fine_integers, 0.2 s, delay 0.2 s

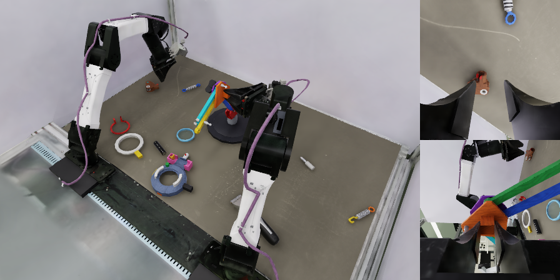R 378 -14 226, 22 98 1, 2 0 -100, 21. L 473 399 80, 25 -19 -95, -59 -81 0, 47. Camera -230 -399 776, 54 42 -73, 60 -80 -1
37808,-1427,22638,-15589,1553,-1875,2124,47343,39918,7981,28604,-9273,4580,4747

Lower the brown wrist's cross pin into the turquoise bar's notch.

37802,-1428,22638,-15588,1550,-1877,56,46067,42222,6808,29053,-10419,2107,4744
